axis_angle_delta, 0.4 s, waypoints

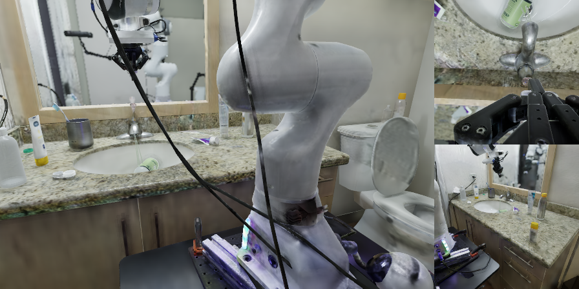R 662 202 270, 32 -5 -94, 5 100 -4, 0. Camera -332 271 306, 88 -36 -30, -38 -93 0

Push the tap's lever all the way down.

position: 12.3 0.7 -7.0; rotation: 0.94 -0.34 -0.06 2.1; gripper: 0.0
